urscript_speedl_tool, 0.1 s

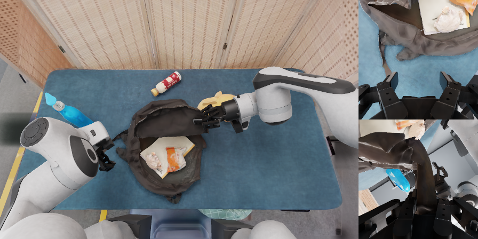R 57 668 285, -96 18 -22, 8 -55 -83, 9. L -274 712 161, 13 99 6, 58 -2 -81, 68. Camera 878, -1 92 40, 100 1 0

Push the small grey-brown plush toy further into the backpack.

speedl(in_tool([-0.005, 0.000, 0.003, 0.00, 0.00, 0.00]), a=5) # right
rq_move(255) # right
speedl(in_tool([0.091, 0.093, 0.062, -0.13, -0.34, 0.09]), a=5) # left
rq_move(50) # left
